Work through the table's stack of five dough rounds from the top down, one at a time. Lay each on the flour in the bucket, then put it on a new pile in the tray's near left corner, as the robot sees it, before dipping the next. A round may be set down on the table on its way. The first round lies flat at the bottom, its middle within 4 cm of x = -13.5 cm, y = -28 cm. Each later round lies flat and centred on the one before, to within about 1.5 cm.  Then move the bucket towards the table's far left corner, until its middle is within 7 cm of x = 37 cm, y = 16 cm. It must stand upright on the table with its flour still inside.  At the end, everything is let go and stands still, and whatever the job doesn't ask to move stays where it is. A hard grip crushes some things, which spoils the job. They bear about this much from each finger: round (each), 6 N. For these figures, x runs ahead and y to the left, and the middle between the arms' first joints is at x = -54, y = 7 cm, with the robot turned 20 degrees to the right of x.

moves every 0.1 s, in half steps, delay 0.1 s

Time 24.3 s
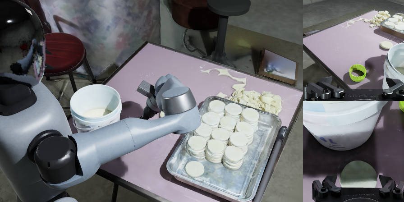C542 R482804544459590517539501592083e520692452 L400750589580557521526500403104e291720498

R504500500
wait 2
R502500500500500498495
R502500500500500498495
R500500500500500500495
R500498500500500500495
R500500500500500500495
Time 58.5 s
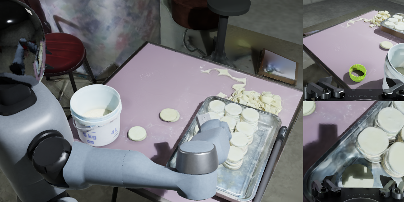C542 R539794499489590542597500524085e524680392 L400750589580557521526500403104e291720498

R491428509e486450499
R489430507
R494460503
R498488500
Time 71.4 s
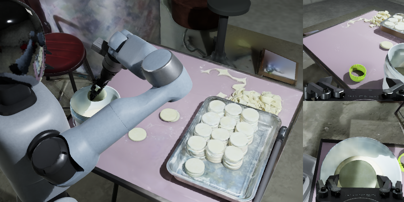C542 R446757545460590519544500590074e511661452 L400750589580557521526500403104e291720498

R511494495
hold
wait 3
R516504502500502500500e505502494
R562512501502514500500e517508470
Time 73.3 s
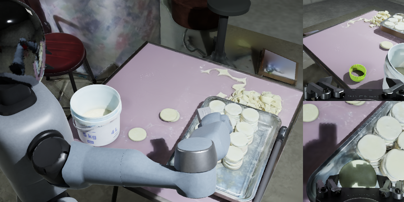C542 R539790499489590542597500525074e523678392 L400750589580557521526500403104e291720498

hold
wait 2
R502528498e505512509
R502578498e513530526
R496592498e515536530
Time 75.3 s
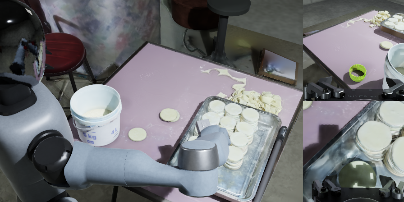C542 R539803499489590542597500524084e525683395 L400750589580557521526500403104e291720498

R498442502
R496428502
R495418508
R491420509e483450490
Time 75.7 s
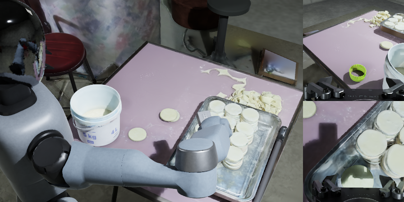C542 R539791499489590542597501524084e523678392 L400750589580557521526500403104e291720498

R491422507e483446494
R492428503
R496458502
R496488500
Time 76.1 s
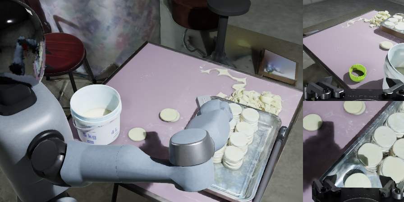C542 R538776501490590542597500524084e520670391 L400750589580557521526500403104e291720498

R496502498
R498502496
hold
hold
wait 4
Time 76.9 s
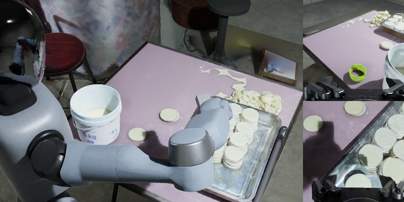C542 R538776500489590542597500524084e520670392 L400750589580557521526500403104e291720498

hold
R497504512500494498500e503500512
R484518540498480496500e513500552
R461540580497462494500e523504605
R430560613497446494500e526518648
R390578629496434496500e518540675
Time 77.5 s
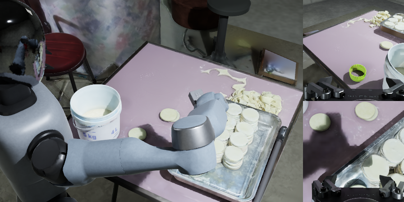C542 R534780508486591539592498538084e523670401 L400750589580557521526500403104e291720498

R351590631498428500500e503560683
R324592620499428506500e487576678
R321584597499436510500e471580656
R346564570501450510500e467570619
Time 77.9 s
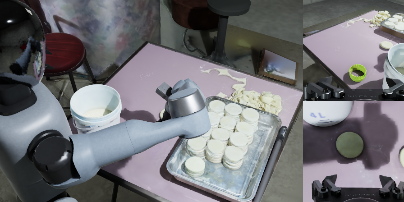C542 R504797534469592526561498579084e524680437 L400750589580557521526500403104e291720498

R401538542501470506500e476546570
R464516518502490502500e489520525
R495502508
hold
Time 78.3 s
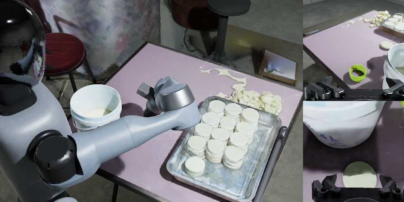C542 R482806543460590517539500592084e519690454 L400750589580557521526500403104e291720498

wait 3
R498504502500496500500
R498508502500490500500
R498512502498488500500
R500512502498488500500
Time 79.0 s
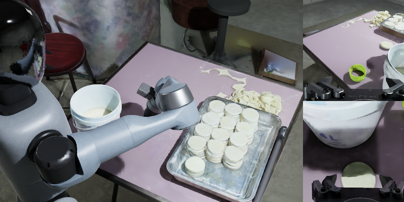C542 R482806543459590516535500594084e518691455 L400750589580557521526500403104e291720498

R502512502500490500500e500528504
R502512500e505530494
R498510502
R498510502
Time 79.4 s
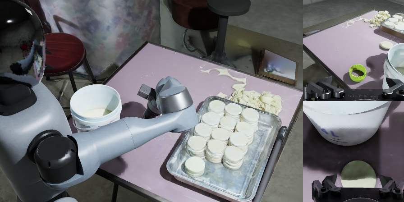C542 R482809543458590513530500595084e518694456 L400750589580557521526500403104e291720498

R500510500
R498510500
R498510502e503524494
R498506500e503522494
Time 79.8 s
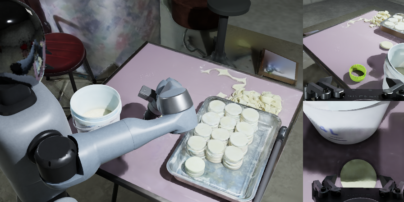C542 R482810543458590513530500595084e518696456 L400750589580557521526500403104e291720498

hold
hold
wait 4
R498500500500500500495
R498500500500500500495
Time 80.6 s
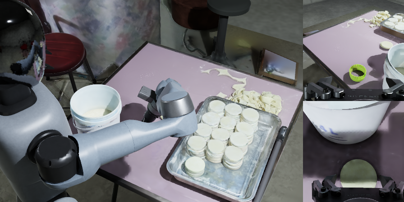C542 R482811543458590513530500595083e519698455 L400750589580557521526500403104e291720498

R500500500500500500495
R500500500500500500495
R500500500500500500495
R500500502500500500495
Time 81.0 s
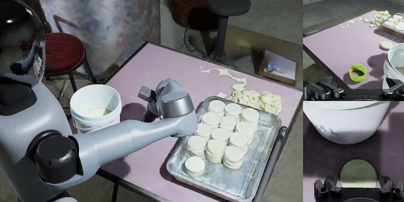C542 R482811543458590513530500595078e519698455 L400750589580557521526500403104e291720498

R500500500500500500495
R500502500500500500495
hold
hold
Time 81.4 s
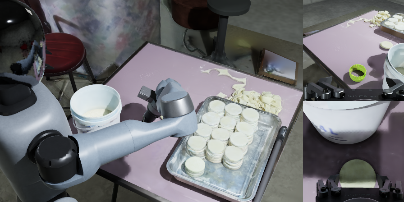C542 R482811544458590513530500595072e519698455 L400750589580557521526500403104e291720498

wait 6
R500484500
R500468500
R500424502
R502388504502504500500
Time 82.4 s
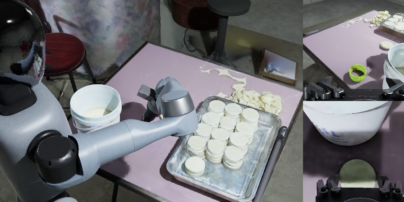C542 R482807543458590512530501595072e519696454 L400750589580557521526500403104e291720498

R501372506502506500500
R500376502502504500500e508444465
R500378504502504500500e505448468
R500378504502506500500
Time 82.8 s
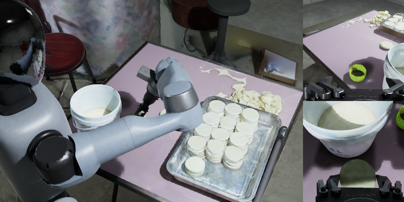C542 R482784543458590514534501594072e520684448 L400750589580557521526500403104e291720498

R483384504
R468394503502504498500
R435414503500504500500
R411426505500504500500
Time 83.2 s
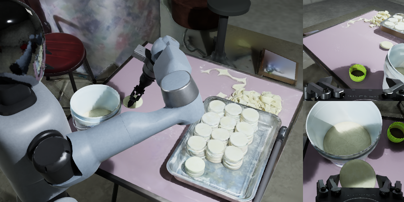C542 R479764544459590516537501593072e520674445 L400750589580557521526500403104e291720498

R397434505502504500500
R395434505
R399436503500502498500
R399436505500504498500e459434522
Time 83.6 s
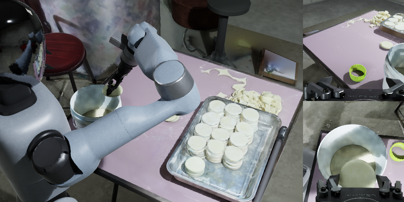C542 R460751545460590518541501591072e517667446 L400750589580557521526500403104e291720498

R413444503e456428517
R436456501500502498500
R470478499
R488490499e490482499
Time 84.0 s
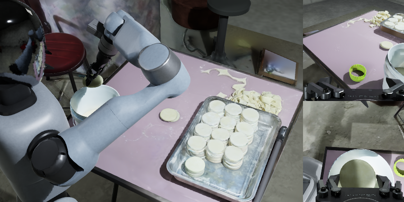C542 R442740546460590518544501590072e509656451 L400750589580557521526500403104e291720498

Re492484495
hold
hold
hold
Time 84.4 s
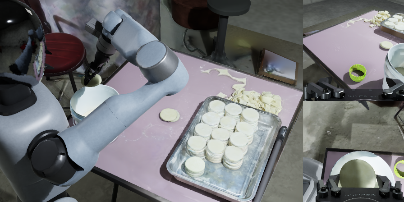C542 R441739546460590519544501590072e508655451 L400750589580557521526500403104e291720498

hold
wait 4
R505528509e505516509
R514600524500502498500e514558534
R513690532e524614561
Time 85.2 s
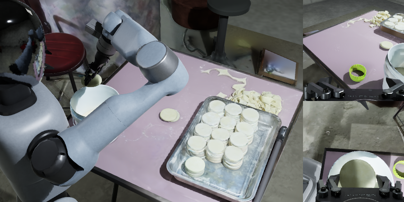C542 R441740547460590519544500590072e508655451 L400750589580557521526500403104e291720498

R492748519e520654573
R466756500e509668565
R447716484496498504500e497650548
R454638483e493600529
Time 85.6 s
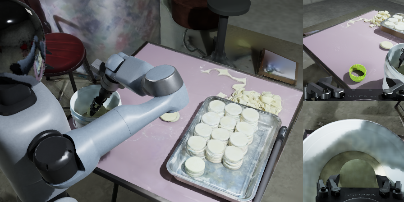C542 R440790552462590520545499590072e511684464 L400750589580557521526500403104e291720498

R477554491e495542510
R498510502
hold
hold
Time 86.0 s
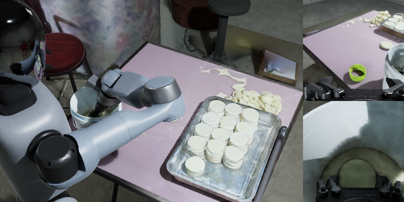C542 R435802550461590519544501590072e511695467 L400750589580557521526500403104e291720498

hold
R500502502502500500511
R500502500502500500511
R500500498500500500508
hold
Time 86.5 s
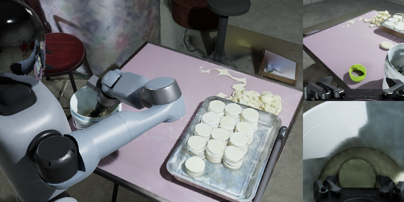C542 R436802550461590519544500590081e511695467 L400750589580557521526500403104e291720498

hold
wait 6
R500500502500500500495
R500500502500500500495
R500500500500500500495
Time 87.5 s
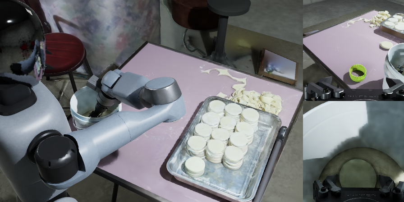C542 R435802550461590519544500590080e511695467 L400750589580557521526500403104e291720498

R502500500500500500495
R502500500500500500495
R502500500500500500495
hold
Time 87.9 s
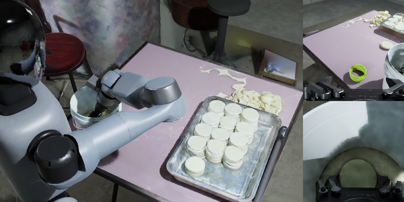C542 R435802550461590519544500590074e511695467 L400750589580557521526500403104e291720498

hold
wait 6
R500484500
R500468500
R498432502
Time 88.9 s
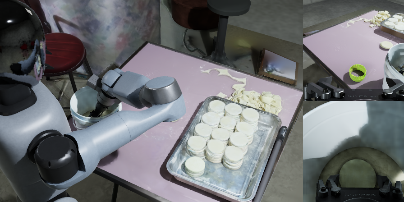C542 R436801550461590519544500590072e511695467 L400750589580557521526500403104e291720498

R496406500
R496392504
R496396500e489412487
R502398496e488404483
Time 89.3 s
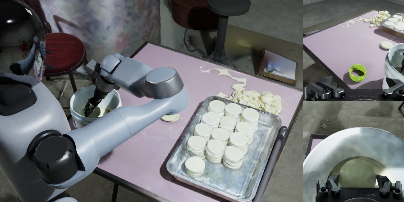C542 R436782550460590519544501590072e512683464 L400750589580557521526500403104e291720498

R515402494
R534414482
R549422475
R555442472e500434446
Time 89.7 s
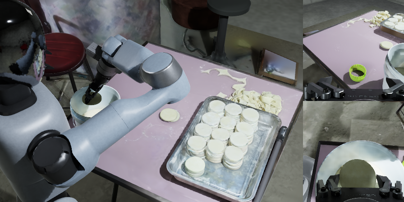C542 R441763548461590519544500590072e511667457 L400750589580557521526500403104e291720498

R551456473e495438453
R532482481
R511496493
R496502496
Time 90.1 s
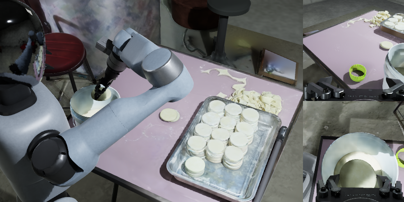C542 R449755544461590520544500590072e511659449 L400750589580557521526500403104e291720498

R496502498
R496502498
R498502498
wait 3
R514504501500504500500e505504492
R562510501502514500500e519510470
R629522498504530500500e537518434
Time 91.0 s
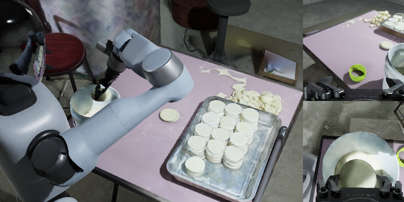C542 R450755544461590519544500590072e511659449 L400750589580557521526500403104e291720498

R685538484506544501500e548528405
R718554459504552500500e549538383
R733572424502558500500e542544368
R727586393500560502500e531550361
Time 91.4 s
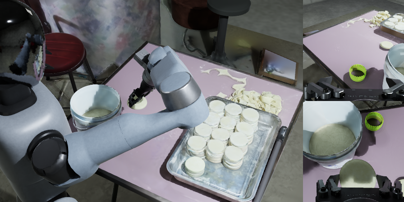C542 R490764538470589535572497570072e520665427 L400750589580557521526500403104e291720498

R706596365498558504500e519552361
R670598355496552504500e506550372
R634590357494544501500e496544391
R591570383496534502500e491534417
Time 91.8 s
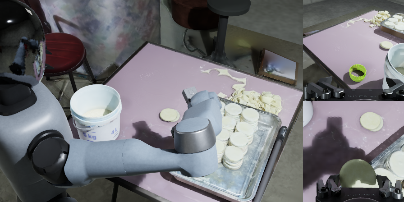C542 R530782511485589543593499536072e524674401 L400750589580557521526500403104e291720498

R548544427498520502500e493520449
R515518471498508502500e498508482
R502504496
hold
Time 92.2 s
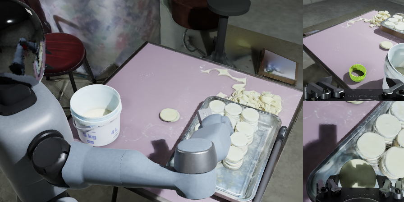C542 R539790498489590542597500524072e523678391 L400750589580557521526500403104e291720498

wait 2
R502522500e503508506
R502562500e510522521
R498574498e511526525
R499546492e506514515
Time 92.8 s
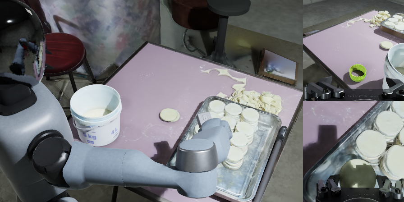C542 R540795500490590543597500524072e524680393 L400750589580557521526500403104e291720498

R502512496
hold
hold
hold
R502500500500500500513
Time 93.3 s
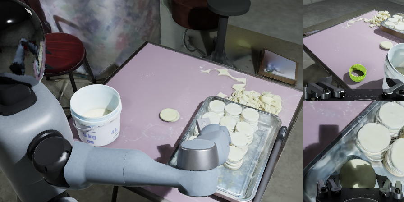C542 R539801499489590542597501524072e525682395 L400750589580557521526500403104e291720498

R500500500500500500513
R500500500500500500509
hold
hold
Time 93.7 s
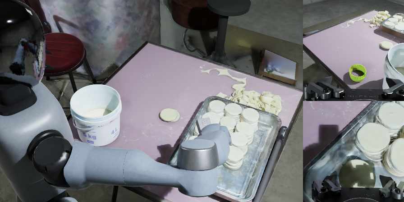C542 R540801499489590542597500524084e525682395 L400750589580557521526500403104e291720498

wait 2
R500484500
R500468500
R500440496
R501424490
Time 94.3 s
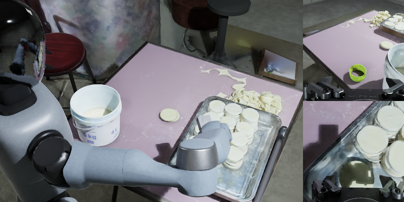C542 R540796498489590542597501524084e524680393 L400750589580557521526500403104e291720498

R506418481
R507422471e474454463
R510424465e472452463
R510424463
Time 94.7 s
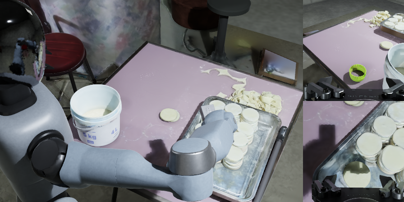C542 R541780494489590542597501524084e519673386 L400750589580557521526500403104e291720498

R510430463
R508434467
R506462483e482478484
R503488494e492482499
